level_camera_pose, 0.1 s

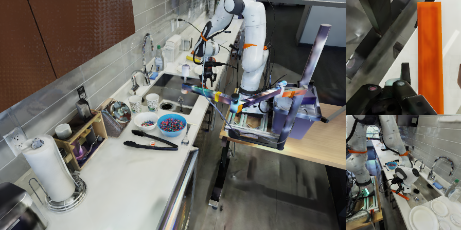R 273 829 1462, 10 89 -44, -98 0 -22, 50. Camera 868, 0 60 80, 100 0 0
R568707616510589456402500478050

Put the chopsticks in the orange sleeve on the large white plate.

R567710616510589456403500478050
